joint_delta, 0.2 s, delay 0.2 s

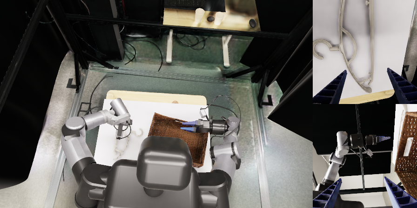R joints -48 -33 15 -14 -124 109 -124, 360 -146 282, 5 100 -1, -3 -1 -100, 80. L joints -62 52 -75 -85 -115 -71 35, 389 246 126, -1 15 -99, -1 99 15, 80. Camera -17 3 1400, 41 1 -91, 7 -100 2

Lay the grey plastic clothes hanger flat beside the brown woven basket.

R500500500500500500500501 L462534494448530479480501
